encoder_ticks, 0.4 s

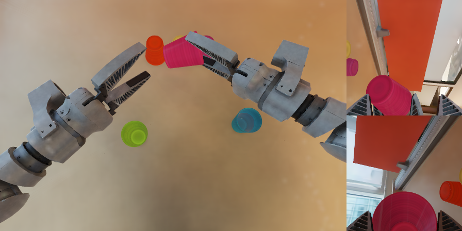R joints -59 -16 3 -110 100 -49 -17, 544 -18 235, 65 72 -25, 1 -34 -94, 81. L joints 73 24 -13 -108 -122 49 7, 494 106 261, 70 -71 -7, 11 0 99, 85. Camera 298 61 626, 23 -5 -97, -4 -100 4
1379,1861,2079,794,3183,1485,1856,81,2874,2327,1905,821,656,2602,2130,85

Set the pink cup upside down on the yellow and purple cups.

1359,1927,2118,880,3310,1500,1897,76,2831,2284,1968,814,698,2551,2159,80
